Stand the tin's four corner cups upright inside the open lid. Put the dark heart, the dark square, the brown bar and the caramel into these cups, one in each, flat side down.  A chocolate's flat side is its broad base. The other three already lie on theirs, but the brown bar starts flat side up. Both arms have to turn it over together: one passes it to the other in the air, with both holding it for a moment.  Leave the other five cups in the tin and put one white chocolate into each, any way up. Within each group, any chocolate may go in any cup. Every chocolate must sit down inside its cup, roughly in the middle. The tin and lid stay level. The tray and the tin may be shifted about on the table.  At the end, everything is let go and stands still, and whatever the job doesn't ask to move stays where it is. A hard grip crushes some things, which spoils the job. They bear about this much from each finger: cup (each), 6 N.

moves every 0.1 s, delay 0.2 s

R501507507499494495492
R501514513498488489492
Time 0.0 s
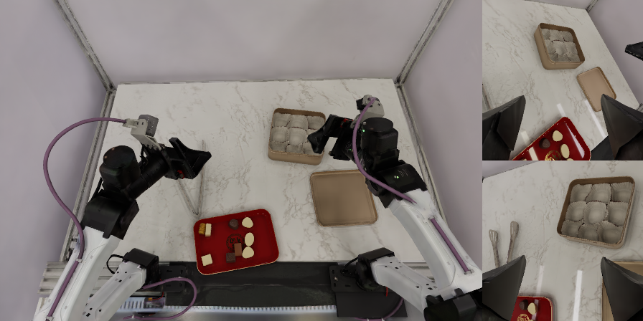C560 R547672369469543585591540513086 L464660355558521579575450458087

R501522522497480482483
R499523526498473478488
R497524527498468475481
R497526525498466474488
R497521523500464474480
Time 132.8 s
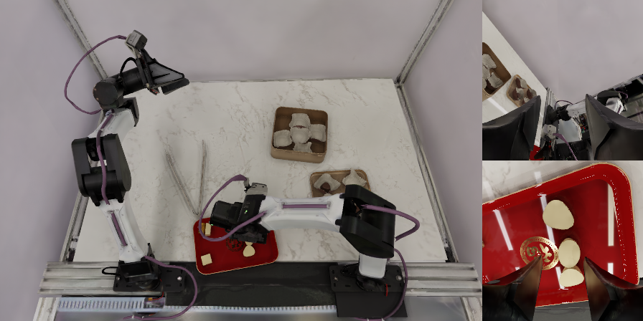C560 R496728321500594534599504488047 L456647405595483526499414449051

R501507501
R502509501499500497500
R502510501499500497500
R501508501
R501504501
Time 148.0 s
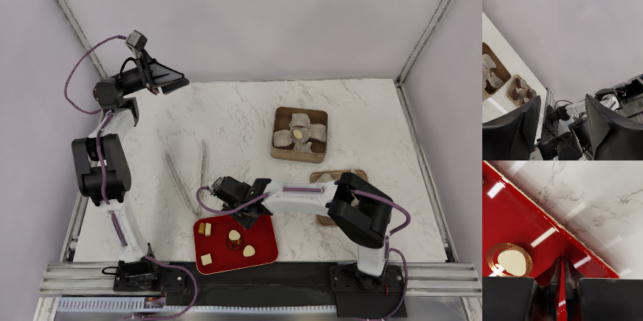C560 R494732333475595520560499580000 L456647405595483526499414449051

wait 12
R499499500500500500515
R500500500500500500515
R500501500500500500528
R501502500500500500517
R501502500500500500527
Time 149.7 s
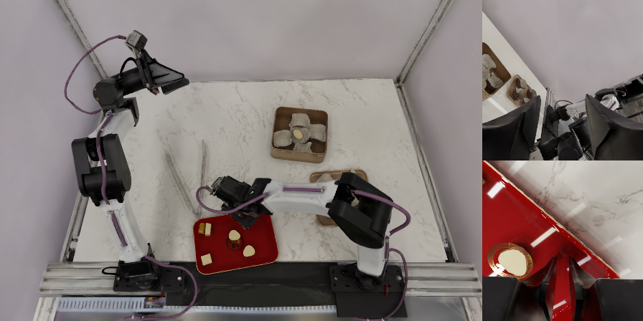C560 R494732333475595520560499580018 L456647405595483526499414449051

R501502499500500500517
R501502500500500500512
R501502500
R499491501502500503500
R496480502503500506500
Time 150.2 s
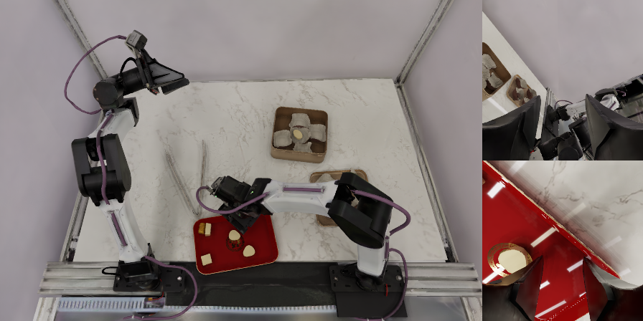C560 R494732333475595520560499580045 L456647405595483526499414449051

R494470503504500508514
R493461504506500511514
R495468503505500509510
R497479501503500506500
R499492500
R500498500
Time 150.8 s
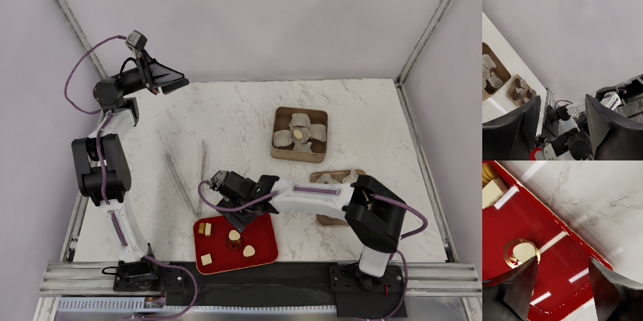C560 R491723334466591524560501580059 L456647405595483526499414449051

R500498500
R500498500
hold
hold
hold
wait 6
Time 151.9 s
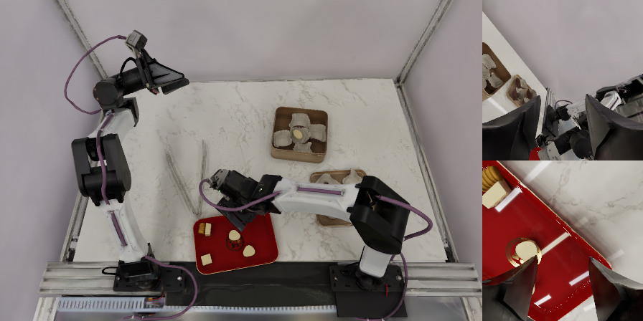C560 R491722334465591525560501580059 L456647405595483526499414449051

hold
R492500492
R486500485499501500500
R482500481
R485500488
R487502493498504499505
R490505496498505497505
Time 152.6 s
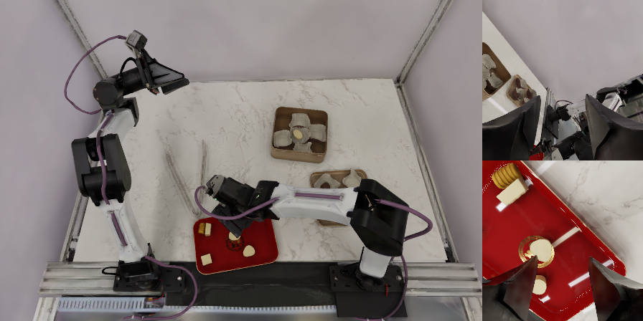C560 R487721328463590524558502582059 L456647405595483526499414449051

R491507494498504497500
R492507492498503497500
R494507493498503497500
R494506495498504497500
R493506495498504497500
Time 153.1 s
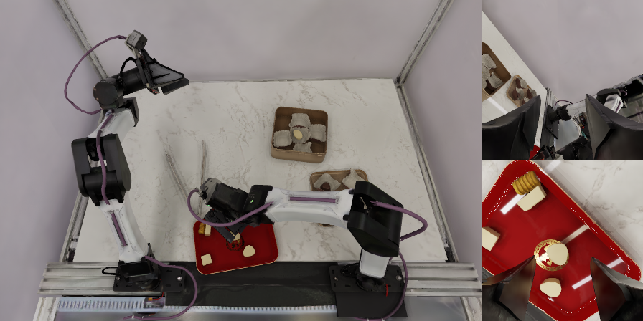C560 R484720325463590524559503581063 L456647405595483526499414449051

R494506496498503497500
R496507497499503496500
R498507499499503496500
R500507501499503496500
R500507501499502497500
